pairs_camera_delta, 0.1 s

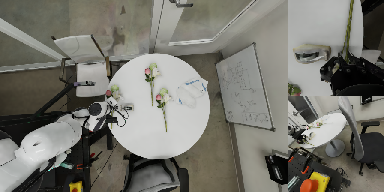R -262 93 940, 0 6 100, -100 -2 0, 31. Camera 961, 0 -7 -100

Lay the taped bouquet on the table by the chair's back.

position x=+0 y=+2 z=-2 rotation rx=-0.5 ry=-0.1 rz=+0.0 grip=-31
